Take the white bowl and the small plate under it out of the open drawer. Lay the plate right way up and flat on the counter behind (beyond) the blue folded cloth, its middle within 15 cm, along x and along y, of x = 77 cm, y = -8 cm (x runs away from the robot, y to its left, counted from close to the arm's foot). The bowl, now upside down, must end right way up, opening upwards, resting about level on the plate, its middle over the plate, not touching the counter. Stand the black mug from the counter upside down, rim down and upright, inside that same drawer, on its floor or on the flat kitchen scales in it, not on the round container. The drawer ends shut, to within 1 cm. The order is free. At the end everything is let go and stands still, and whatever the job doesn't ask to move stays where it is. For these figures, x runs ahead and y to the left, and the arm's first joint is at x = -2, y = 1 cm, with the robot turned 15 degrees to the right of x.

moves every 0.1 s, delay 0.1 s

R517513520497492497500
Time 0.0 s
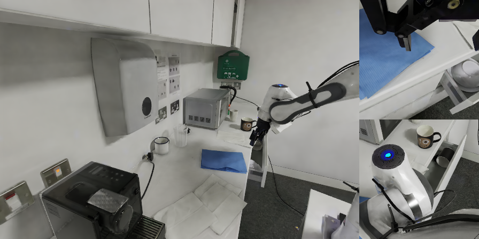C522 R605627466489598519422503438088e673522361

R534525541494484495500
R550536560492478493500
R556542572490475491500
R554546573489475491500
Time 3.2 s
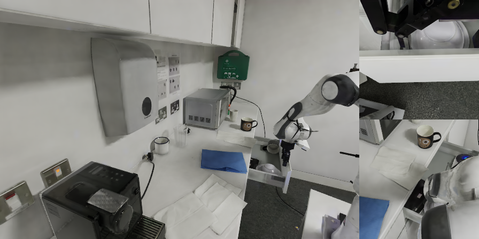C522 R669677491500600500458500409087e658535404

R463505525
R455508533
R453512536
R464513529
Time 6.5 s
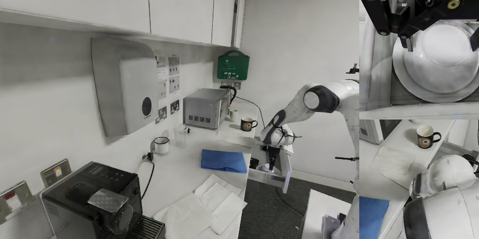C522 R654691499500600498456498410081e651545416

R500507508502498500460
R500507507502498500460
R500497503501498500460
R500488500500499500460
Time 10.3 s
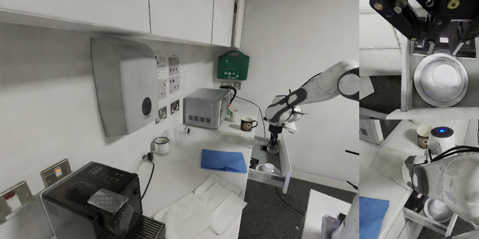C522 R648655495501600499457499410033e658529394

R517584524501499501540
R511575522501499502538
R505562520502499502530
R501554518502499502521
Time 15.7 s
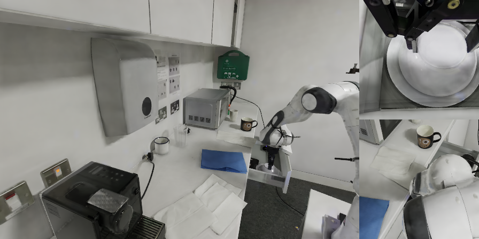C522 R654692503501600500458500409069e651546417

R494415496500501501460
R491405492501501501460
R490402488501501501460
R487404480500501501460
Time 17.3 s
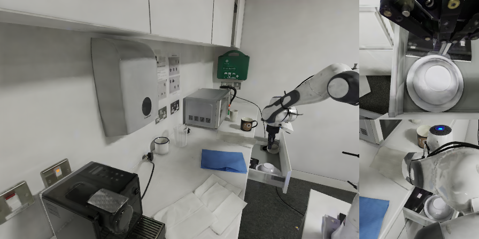C522 R647655501501600499459500409000e656531398

R501495499
R500497498
R500499497
R499501496
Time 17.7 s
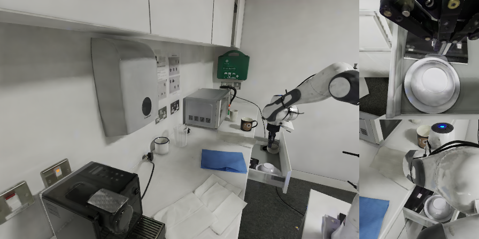C522 R647653502500600501459501409000e657531397

R499502496
R499502496
R499501497
hold
hold
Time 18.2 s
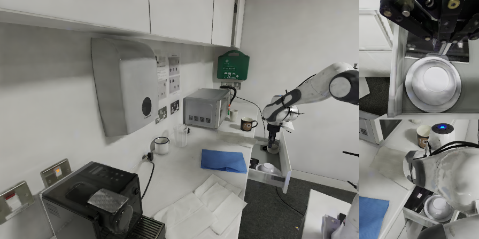C522 R647653501500600500459500409000e657531397

hold
hold
hold
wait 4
R506524502500500500536
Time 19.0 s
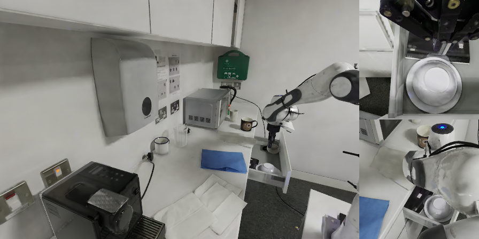C522 R647653501500600500459500409000e657531397

R511547504499501499536
R516569505499501499540
R519582507499501499540
R517582509499501499540
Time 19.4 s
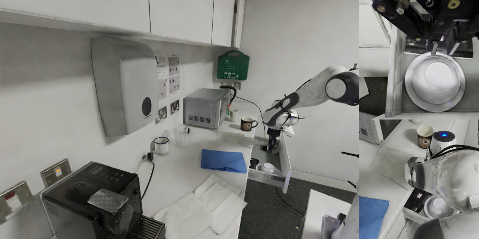C522 R649663500499600500458500409024e656533401

R514576510499500499540
R509563510499500499540
R505552512500500499534
R501538513500500500526
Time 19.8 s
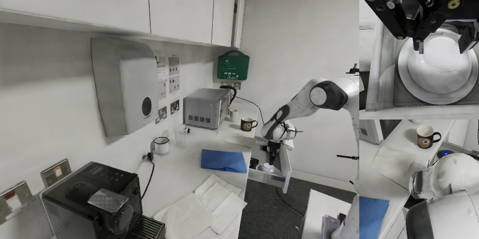C522 R653684500500600499457500410059e652541412

R500529513500499500517
R500518512500499500509
R500512511
R500507510
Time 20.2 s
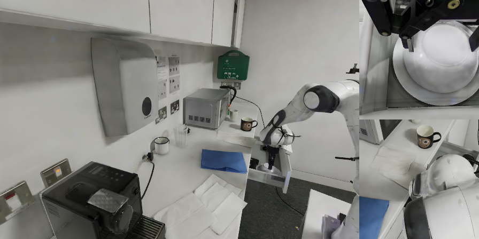C522 R653691501501600500457500410080e651545417

R500506509
R501506508
R501506507
R501506506
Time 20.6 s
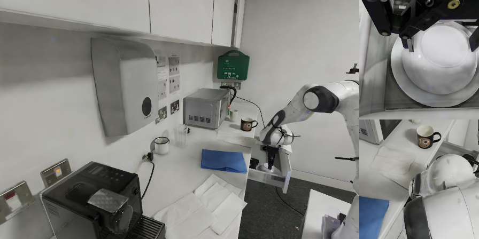C522 R653691502501600500457500410080e651546417

R501505505
R500504503
hold
hold
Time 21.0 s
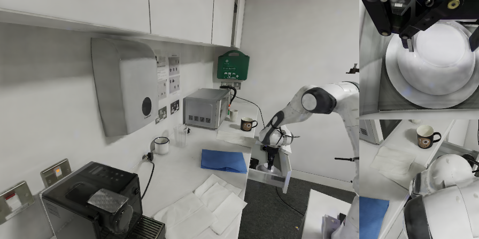C522 R654693503501600500458500409080e651548419

R499498498
R500498498
R500498498
R500498498
R500498498
R500498498
R500498498
R500498498
R499496496
R499495495
R499495495
R499495495
R499496494
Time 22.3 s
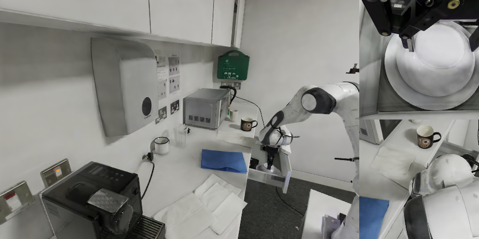C522 R653693504501600500458500409080e651548419

R500497494
R500498494
R500498494
R500498495
R499498496
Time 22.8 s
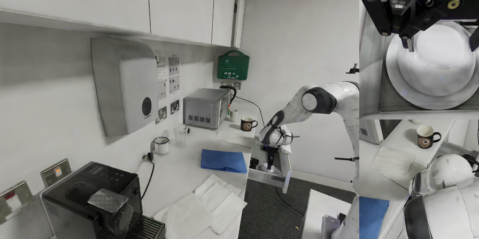C522 R653692503501600500458500409080e651547419

R499499498
R499499499500500500460
R500500500500500500460
R501501501500500500460
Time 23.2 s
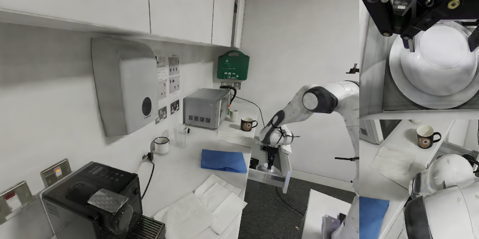C522 R653692502500600500458500409073e651547418

R501501501500500500460
R501501501500500500460
R501501501500500500460
R501501501
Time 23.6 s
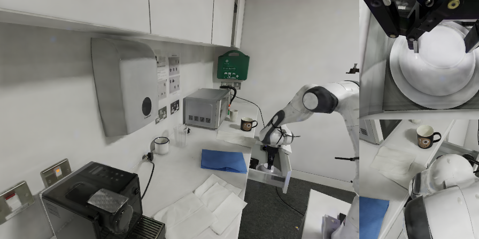C522 R653692502500600499458500409068e651546418

R501501501
R501501501
R501501501
R501501501
R501501501
R501501501
R501501501
R501501501
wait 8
R499501501500500500514
hold
R499503501
R499503501
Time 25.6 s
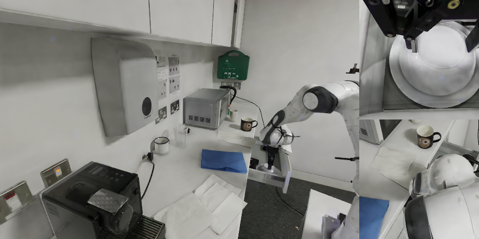C522 R653692502500600499458500409077e651547418

R499502502500500500491
R499501503500500500490
R498499503501500500492
R498499502
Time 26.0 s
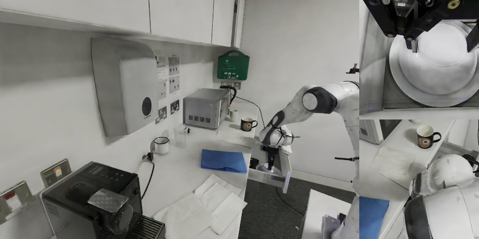C522 R654693502501600499458499409072e651547418

R498499502
R498499502
R499499502
hold
hold
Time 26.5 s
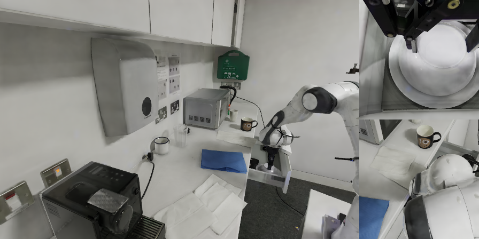C522 R653693502500600499458499409072e651547418

hold
R500500500500500500460
R500500500500500500460
R500500500500500500460
R500500500500500500460
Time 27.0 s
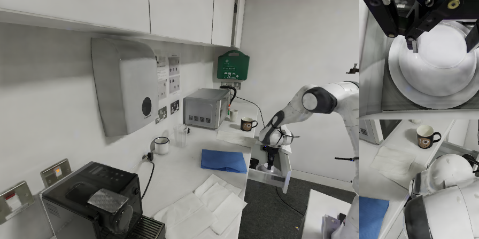C522 R653692502500600499458499409070e651547418

R500500500500500500460
hold
hold
hold
hold
hold
hold
hold
hold
hold
R500499500
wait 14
R500498500500500500514
hold
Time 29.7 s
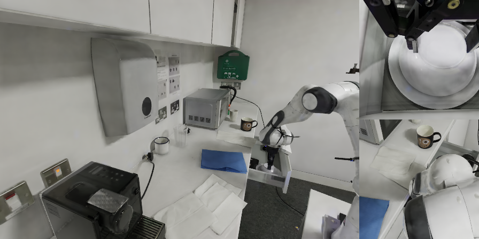C522 R653692502500600499458499409070e651547418

hold
R500499499500501500496
R501499498500501500489
R501500498500501500489
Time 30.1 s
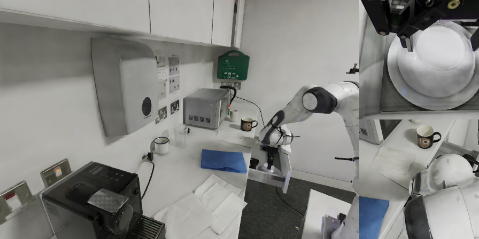C522 R653692503500600500458500409079e651547418

R501500498
R501500498
R500500498
R500500497
R500500497
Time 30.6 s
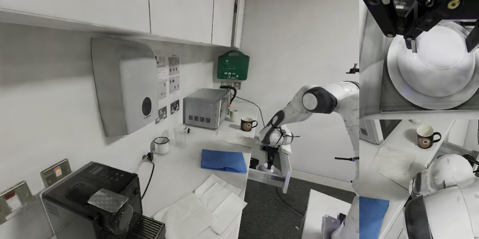C522 R653692503500600500457500410072e651547418

R500500498
hold
hold
hold
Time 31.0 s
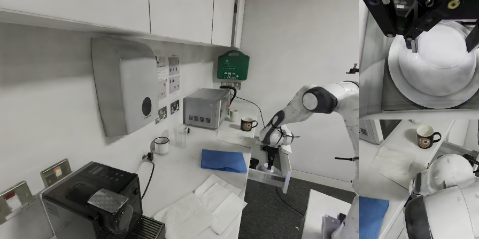C522 R653692502500600499457500410072e651547418

hold
R499499500
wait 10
R501500500500500500460
R501500500500500500460
R501500500500500500460
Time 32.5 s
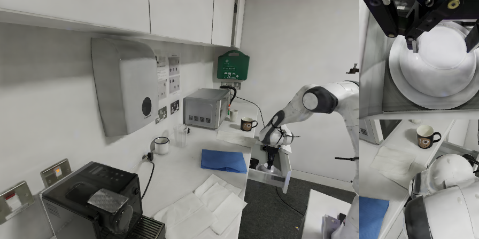C522 R653692502500600500457500410069e651547418

R501500500500500500460
R501500500500500500460
R501500500500500500460
hold
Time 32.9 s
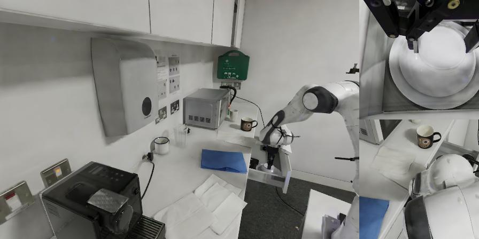C522 R653692502500600500457500410068e651547418

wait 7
R501498500
R501495500
R501491500
R501486500
R500487501
R499488500
R499492499
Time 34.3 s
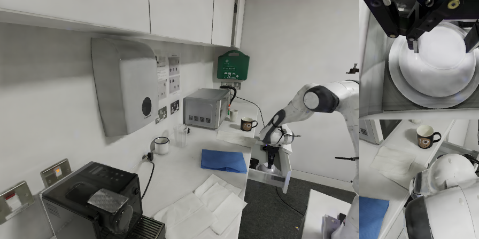C522 R653690503500600501457501410068e651546417

R499494498
R499495498
R499495499
R499496499
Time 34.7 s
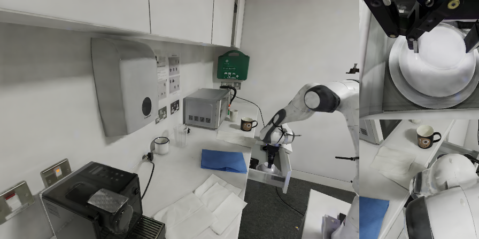C522 R653689503500600501457501410068e652545417

R499496499
R499498499
hold
hold
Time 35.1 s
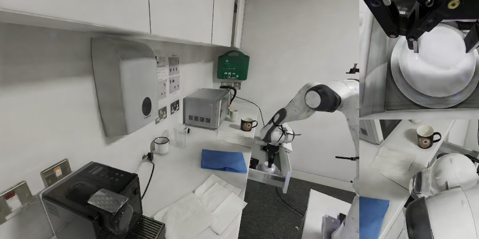C522 R653688502500600500457500410068e652545416

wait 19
R500500502
hold
hold
hold
hold
hold
R500487500
R500474499
R499457498
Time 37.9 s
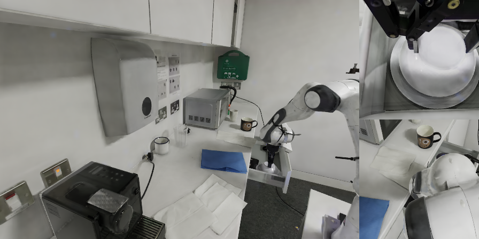C522 R653688503500600500457500410068e652544415

R497444494
R494428491
R492418488
R492413485
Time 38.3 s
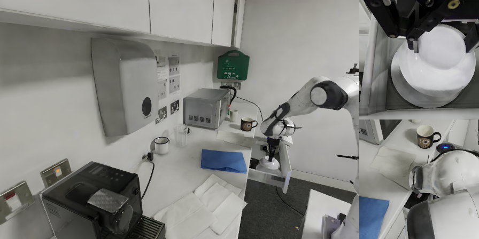C522 R653675504501600500457501410068e654539410

R492412483
R492414483
R491417483
R482428482
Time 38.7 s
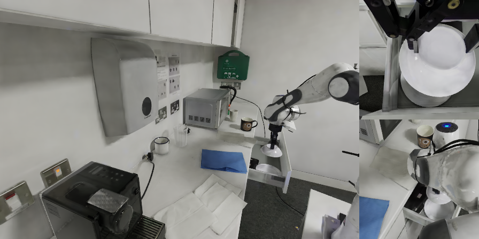C522 R651650503501600500457501410068e658531397

R473438480
R455457476
R441472472
R429485469
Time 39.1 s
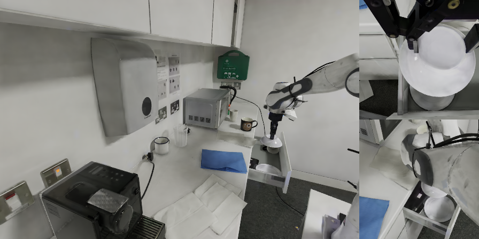C522 R644632499500600500456501410068e662526387

R423493467
R425496461
R429497457
R437497448
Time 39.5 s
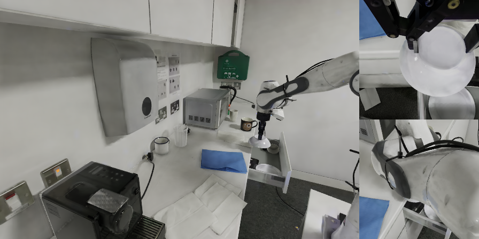C522 R621630491500600500457500410068e659526384

R444497440
R452498429
R457498421
R461499415
